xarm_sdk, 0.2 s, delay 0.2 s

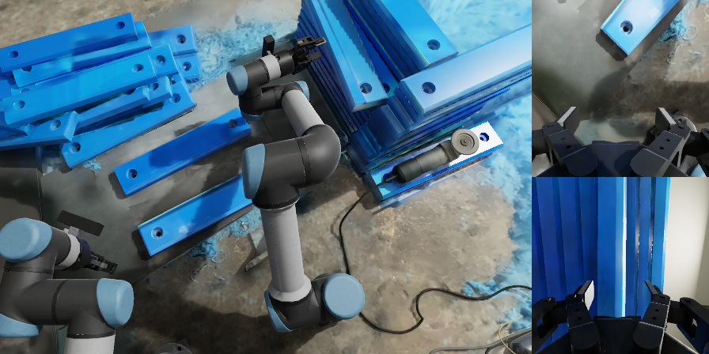R 688 -511 289, 9 -99 -8, 0 -8 100, 56. L 318 279 306, -2 1 -100, -67 -74 1, 85. Camera 66 -71 1209, 30 -13 -94, -39 -92 0
right.set_servo_cartesian([687.9, -510.9, 289.3, 94.5, -0.7, 5.3])
right.set_gripper_position(560)
left.set_servo_cartesian([318.4, 278.6, 305.9, 179.6, 1.3, -41.9])
left.set_gripper_position(849)

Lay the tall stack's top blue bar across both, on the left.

right.set_servo_cartesian([692.7, -513.6, 277.3, 92.0, 0.1, 4.8])
right.set_gripper_position(564)
left.set_servo_cartesian([318.4, 278.6, 305.8, 179.6, 1.3, -41.9])
